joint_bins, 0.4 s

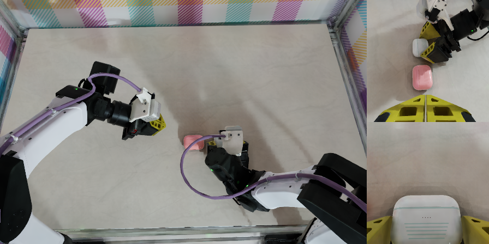R joints 49 97 24 26 38 34, 289 -126 16, 82 1 -57, 2 -100 0, 60. L joints -19 100 67 -35 56 64, 298 52 141, -9 -86 -51, -100 9 2, 0. Camera -6 2 812, 42 -1 -91, -3 -100 -1

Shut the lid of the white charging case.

128 129 128 129 128 128 52 128 127 128 127 129 129 0
